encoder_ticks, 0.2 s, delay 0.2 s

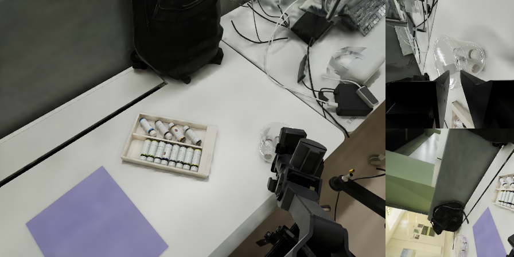R joints -64 109 52 19 -10 81, 238 -413 98, 50 -61 -61, -39 47 -79, 17. Camera 155 2 772, 39 -34 -85, -66 -75 0
1321,3289,2635,2268,1930,2975,17

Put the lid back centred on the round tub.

1318,3274,2618,2269,1930,2974,29
